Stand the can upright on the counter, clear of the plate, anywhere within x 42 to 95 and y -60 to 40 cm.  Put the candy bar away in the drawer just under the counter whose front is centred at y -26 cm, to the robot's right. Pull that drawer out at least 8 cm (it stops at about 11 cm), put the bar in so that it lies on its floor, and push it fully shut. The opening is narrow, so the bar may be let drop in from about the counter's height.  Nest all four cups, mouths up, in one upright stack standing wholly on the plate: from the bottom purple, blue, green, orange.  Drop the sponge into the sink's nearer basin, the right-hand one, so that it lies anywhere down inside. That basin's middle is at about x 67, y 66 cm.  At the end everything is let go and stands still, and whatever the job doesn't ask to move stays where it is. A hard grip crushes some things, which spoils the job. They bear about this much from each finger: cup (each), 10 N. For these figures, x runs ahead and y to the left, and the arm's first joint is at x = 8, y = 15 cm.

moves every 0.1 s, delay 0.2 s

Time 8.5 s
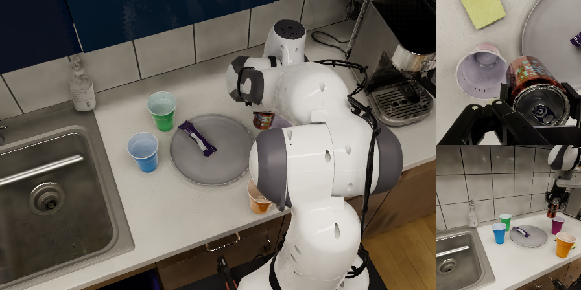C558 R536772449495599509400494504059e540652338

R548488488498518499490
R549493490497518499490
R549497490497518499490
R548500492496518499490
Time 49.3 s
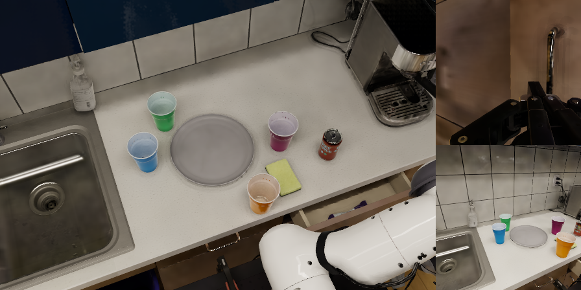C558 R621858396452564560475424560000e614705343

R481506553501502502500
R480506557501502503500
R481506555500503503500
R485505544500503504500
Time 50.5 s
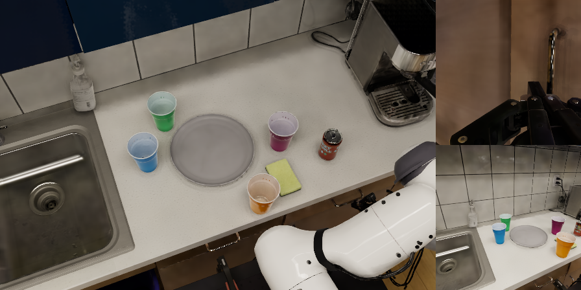C558 R612859419452564560474424560000e609707353

R494505524500503503500
R495505522501503503500
R494504523501503503500
R493503525501504504500
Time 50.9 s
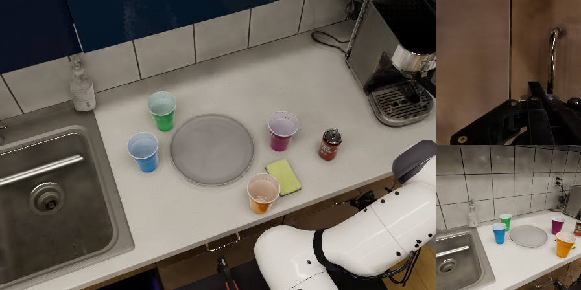C558 R611859421452565560473425560000e609708354

R492502527501504504500
R493502526502503504500
R493501525502503504500
R494500524502503504500
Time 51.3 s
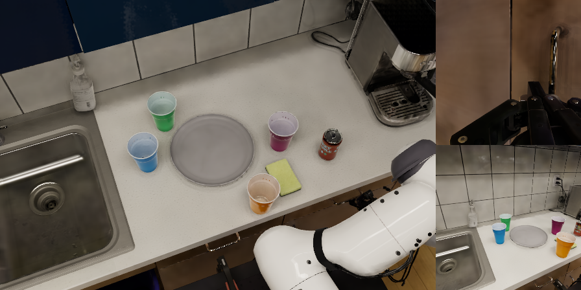C558 R611860422453565559473425561000e609708355

R494499523502503504500
R494499523502503504500
R494499523502503504500
R494499523502503504500
R494499523502503504500
R499498509502503504500
R505497495502503504500
R510496482502503504500
R512495475501501502500
R512495470500499500500
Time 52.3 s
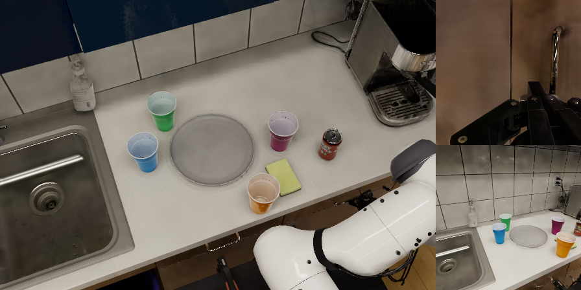C558 R612860421453565560474425561000e609708354

R506484469498491495500
R500473469497484491500
R493452473496479488540
R487436477495477486540
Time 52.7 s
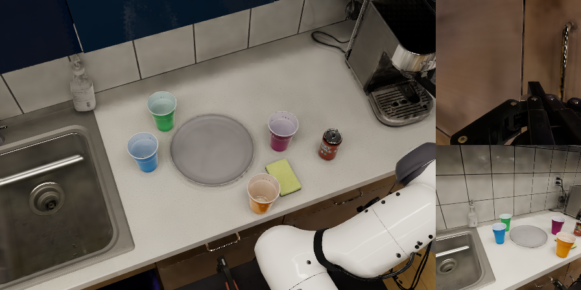C558 R617858414453567558470426560000e609705352

R480424484495477486540
R475419489495477485540
R470420494495478485533
R467422498495479485524
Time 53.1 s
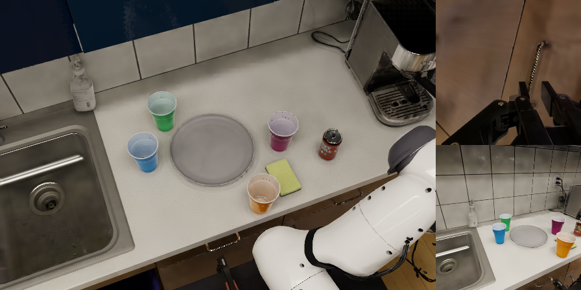C558 R615838411451575545445433550029e598686352

R464426503495479485516
R464430507495480484507
R462434513495480484500
R460438517495480483500
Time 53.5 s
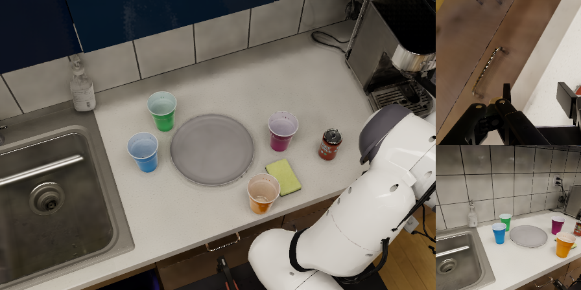C558 R606818414453581534427443537054e583669350

R459445521496480483500
R458450524496481483500
R462461523497483485500
R466470522497485486500
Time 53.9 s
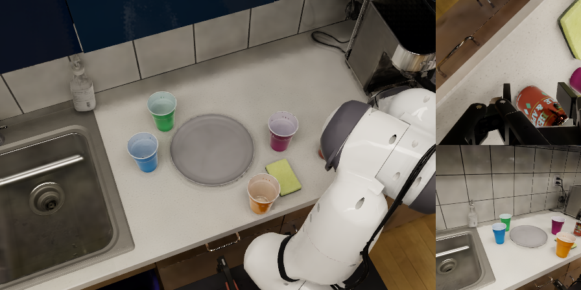C558 R594799422460589521412456520054e565658344

R471478521498487487500
R472484522498488488500
R471488524498488488500
R470489527498488488500
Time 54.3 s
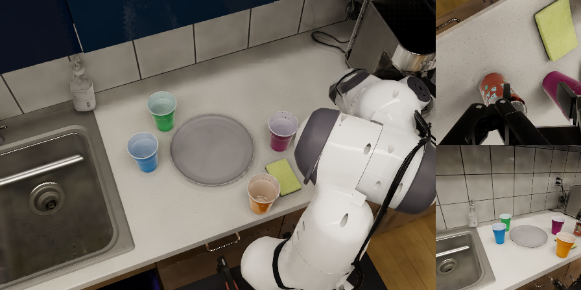C558 R581788430469594514405469503054e555654340

R469491531498487488500
R468493534499487488500
R468496536499488488500
R468502536498488488500
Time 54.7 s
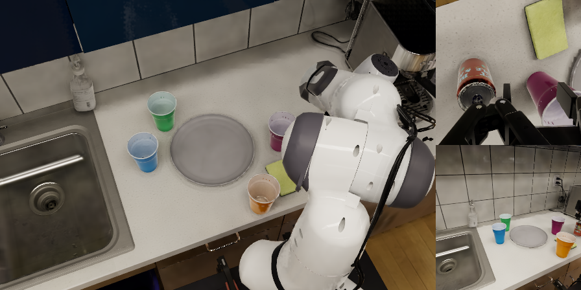C558 R569784437480598507403481487054e550653340

R469507537497489489500
R471511536497490490500
R478513531498493493500
R484516527497495494500
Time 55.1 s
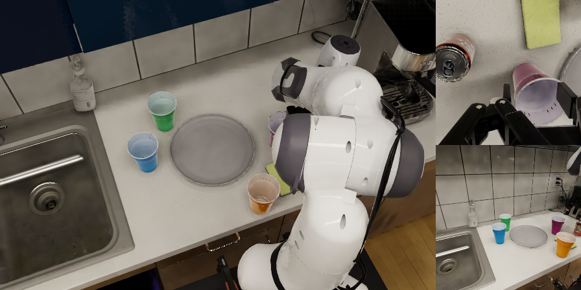C558 R558782444491600504404493473054e548654343

R489517524497496495500
R491518522498497496500
R492517520498498497500
R493515518498498497500
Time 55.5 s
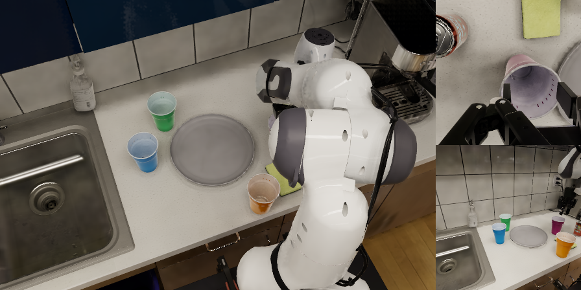C558 R553785449496600502406497467054e547655347

R494513517498499497500
R496511515
R498512513
R500514511
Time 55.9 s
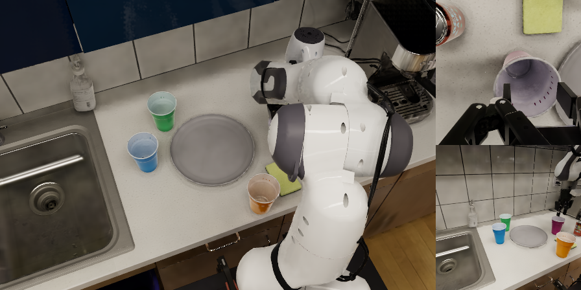C558 R550787451499600501407499464054e548657351

R501515510
R501514510
R501512511
R501509512
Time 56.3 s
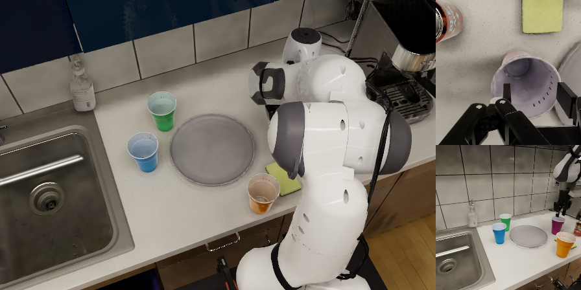C558 R550789451499600500407499463054e548658352

R501508512
R502507512
R502508511
R501507510
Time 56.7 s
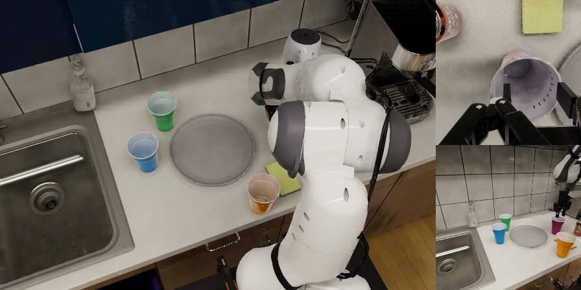C558 R550790451499600499407499464054e548658353

R500506507
R500504504
hold
hold
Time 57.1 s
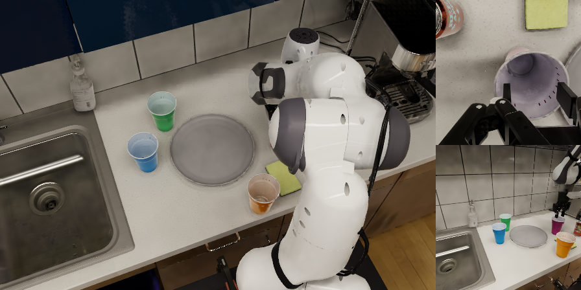C558 R550792454500600499406499465054e549660356

R500497499
R500497498
R500498498
R500498498
R500498498
R500498498
R500498498
R500498498
R500498498
R500498497
R500499497
R500500497
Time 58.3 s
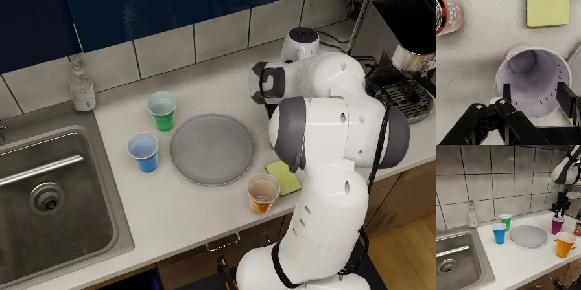C558 R550792455500600500406500465054e549660356

R500500497
R500501497
R500500498
hold
hold
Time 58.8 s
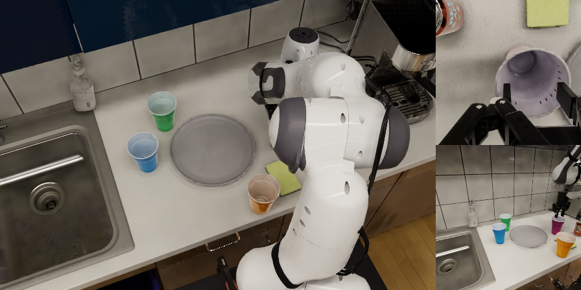C558 R550792454500600500406500465054e549660356

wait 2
R500503499
R500506498
R500507498
R500509499
R500510501
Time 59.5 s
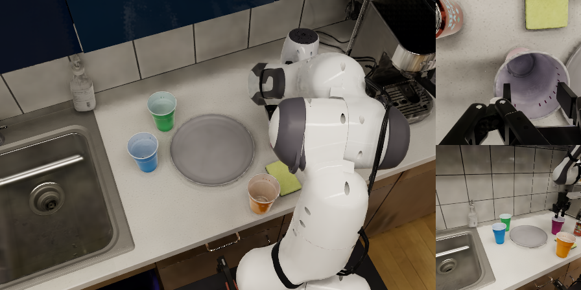C558 R550792453500600499406499465054e549660356

R500510502
R500512504
R500513505
R500513506
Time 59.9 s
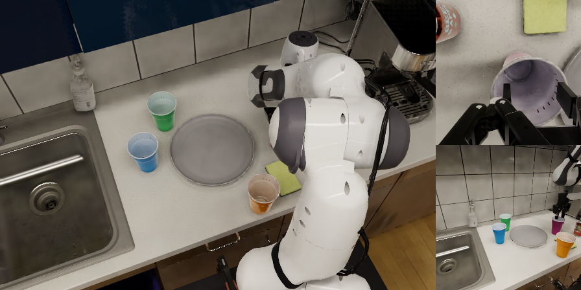C558 R550793452500600498406499465054e549660356

R500515507
R501516508
R501515508
R501516508
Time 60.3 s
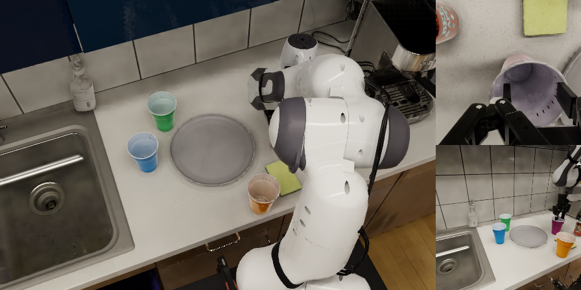C558 R550795451500600498407499464054e549660357

R501517508
R501515508
R501514507
R501513507
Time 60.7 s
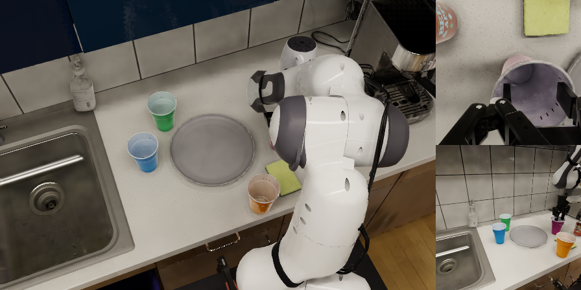C558 R550797451500600498407499464054e549661358

R501514507
R501515507
R501515507
R501515507
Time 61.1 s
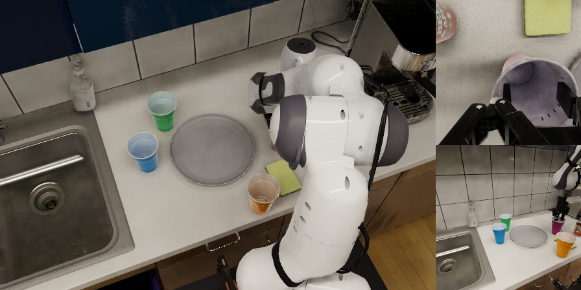C558 R550799452500600499407499464054e549662359

R501515507
R501514507
R501513507
R501512507
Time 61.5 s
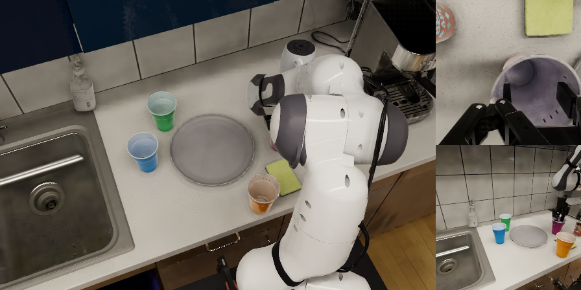C558 R550800452500600499407499464053e549662359

R501511507
R501510507
R501509506
R500500500
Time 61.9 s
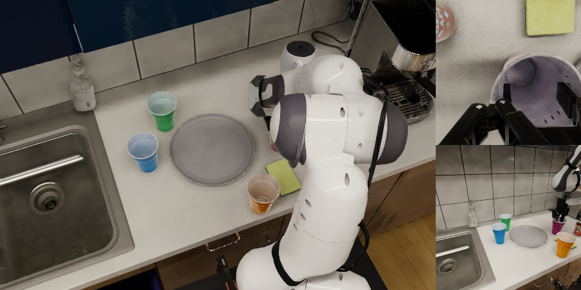C558 R550801452500600500407500464053e549663360

R500500500
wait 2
R497487498
R494475498
R482469494500500500500
R469463489
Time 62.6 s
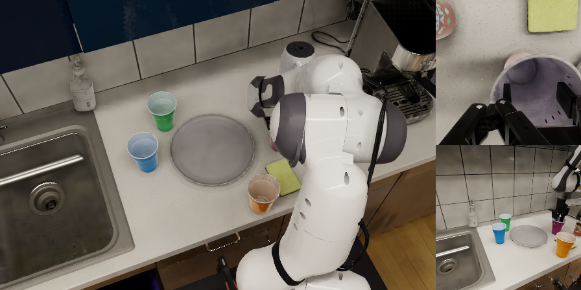C558 R550801453500600500406500465053e549663360

R459461485
R453465479
R452470476
R453475474
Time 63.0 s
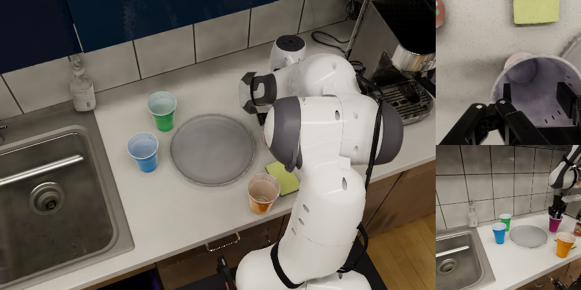C558 R542795453501600501407501464053e546661357

R453479474
R453482474
R454483474
R454486474
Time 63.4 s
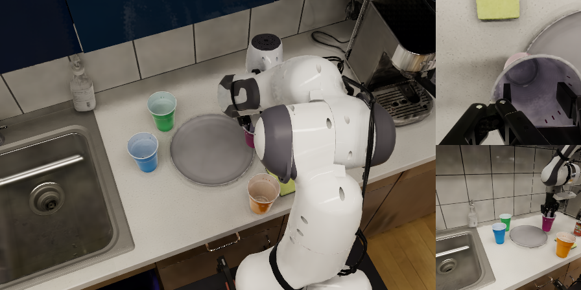C558 R525791449501600501407502464053e541658353

R454489475498501501500
R455492476
R469492480
R476498483
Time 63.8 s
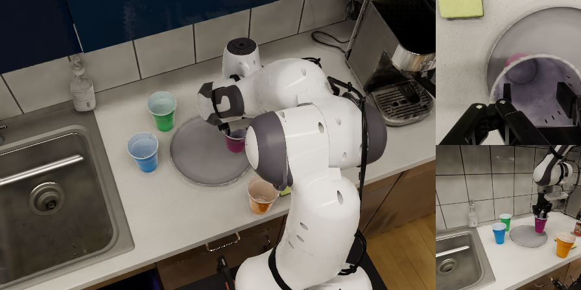C558 R513791445501600501407501464053e538657351

R482503486
R483506487
R485506491
R489508494
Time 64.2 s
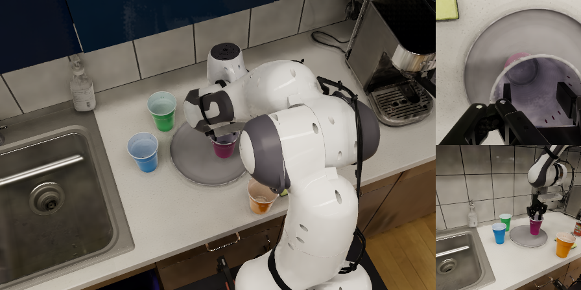C558 R505792441501600499407501464053e536657351

R493508497
R496508498
R498505499
R498504499
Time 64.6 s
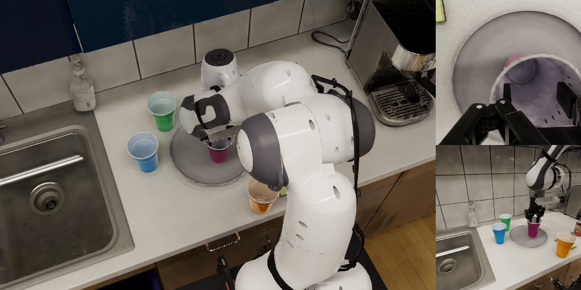C558 R501796439501600499407500465053e535658353

R499503499
R499504499
R499502499
R500501499
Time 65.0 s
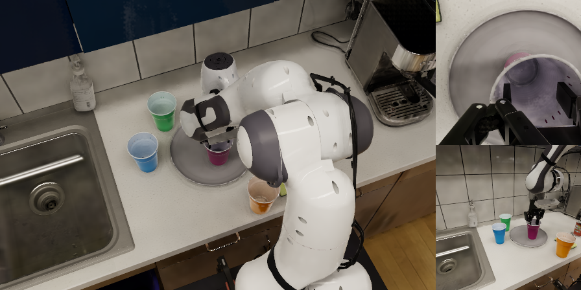C558 R501799439500600499407500465053e535659355

R500499499
R501497500
R501496500
R501496500
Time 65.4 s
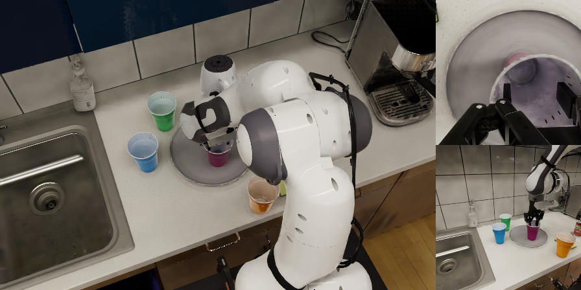C558 R501801439500600498407500464053e535660356

R501496500
R501496500
R501496499
R501496499501500500490
R501496498501500500490
R501496498501500500493
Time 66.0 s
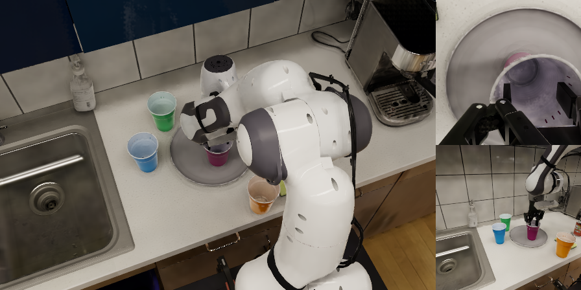C558 R501801439500600499407500464051e535660356

R502496498
R502496498
R500500500
R500500500
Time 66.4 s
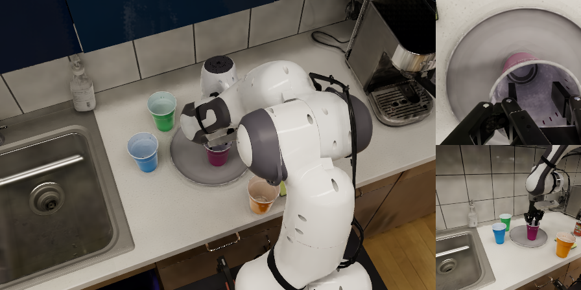C558 R501800439500600500407500464043e535660356

hold
hold
R499488501
R499475501
R497460500
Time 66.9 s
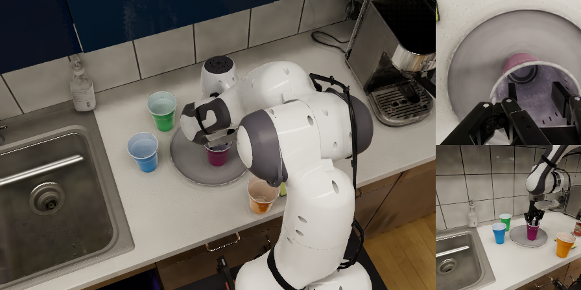C558 R501800439500600500407500464043e535659354

R494449497
R480453494497500501500
R466461493496499501500
R454478492495499502510
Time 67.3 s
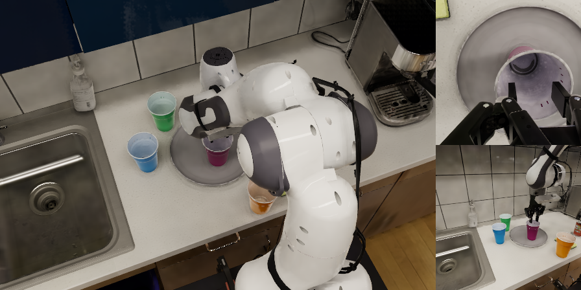C558 R501790440502600502406502465043e535656349

R447491492495500502510
R444500492495500502507
R444505494495501502500
R444508496496501502500
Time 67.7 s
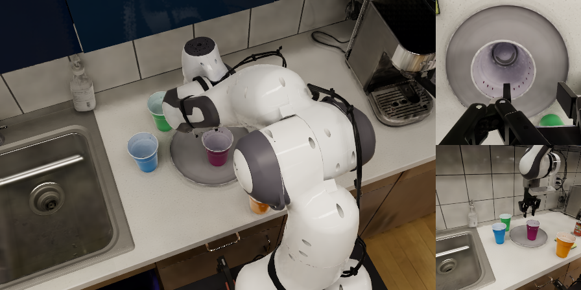C558 R489781437502600502407503464054e532654345

R445509499496501502500
R445511500496500502500
R446512500497500501500
R446513500497500500500
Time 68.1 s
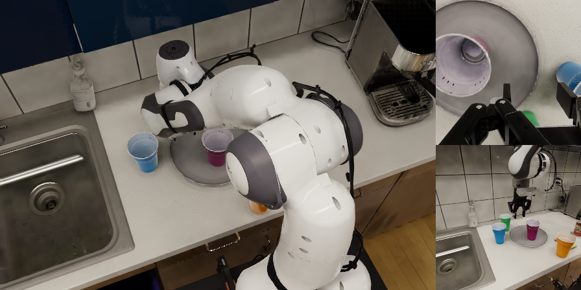C558 R475782434501600502407501464054e529656346

R449514500497500500500
R454515501497500500500
R461515502496500500500
R468514503496500500500
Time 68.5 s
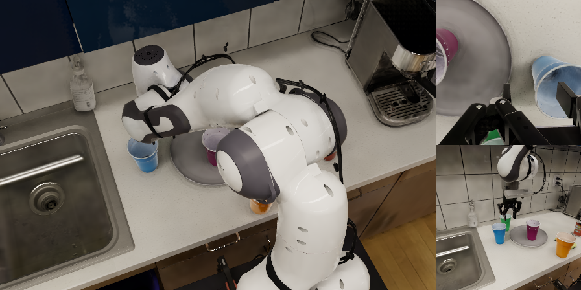C558 R460784433500600503407501464054e525659351

R473513503497500500500
R477511503497500500500
R482512503497500500500
R485513503497500500500
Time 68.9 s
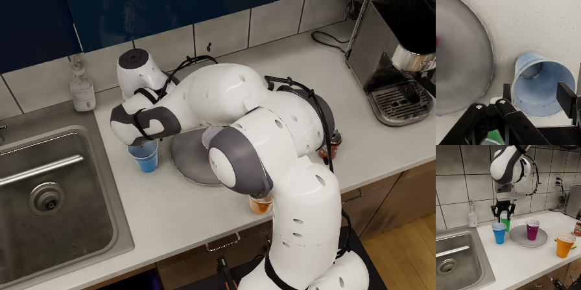C558 R453786432499600502407500464054e522661354

R488515503497500500500
R489516504
R489516504
R489514505
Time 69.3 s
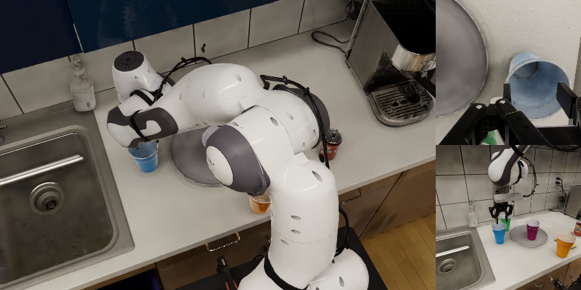C558 R451788432500600501407500464054e521662356

R489512505
R490509505
R491508505
R492507505
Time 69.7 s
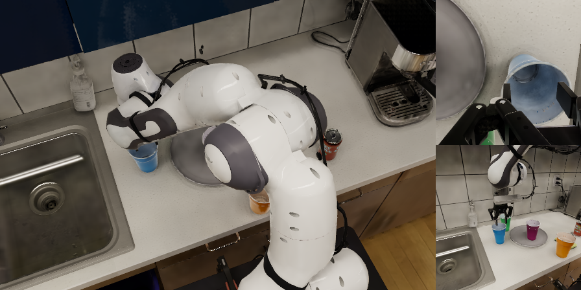C558 R450790432500600501407500464054e520663357

R492507505
R493507505
R495506503
R497503502
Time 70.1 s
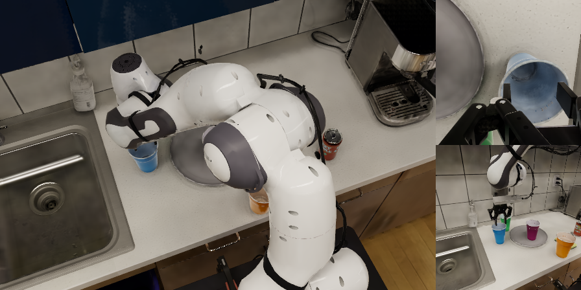C558 R449791432499600500407500464054e520664358

hold
hold
R502497498
R503498498
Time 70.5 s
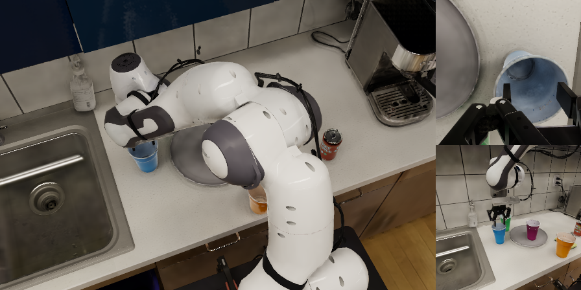C558 R447793433499600500407499464054e519666360

R503498498
R503498498
R503498498
R502498498
R502498499
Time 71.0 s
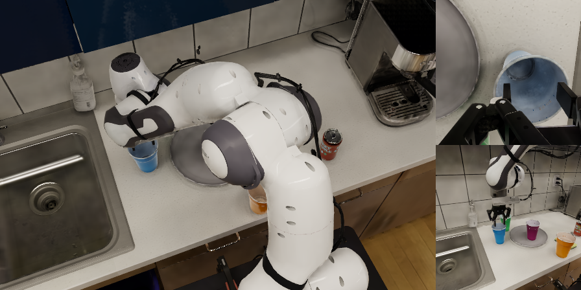C558 R447793433499600499407499464054e519666360

R502498499
R502498499
R501498499
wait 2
R501501498
